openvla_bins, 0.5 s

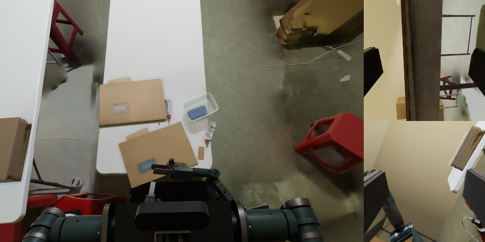R -117 214 1084, -97 -12 -22, -22 -8 97, 64. L -147 339 1262, 13 -88 46, -3 45 89, 75. Camera 1291, 1 -33 -94

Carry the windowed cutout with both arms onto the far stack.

220 150 185 67 157 187 204 128 128 128 128 128 128 238
